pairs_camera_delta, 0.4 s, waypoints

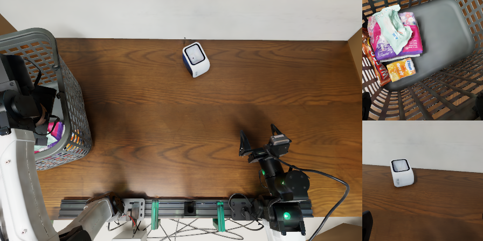R 241 33 625, -19 -90 39, 98 -19 4, 97. L -373 -10 514, -49 3 87, 11 -99 10, 93. Camera 789, 1 -33 -94

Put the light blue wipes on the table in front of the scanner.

R: position x=+0 y=+0 z=+0 | L: position x=-74 y=+21 z=+60 rotation rx=-9.2 ry=+1.2 rz=-29.5 grip=-1
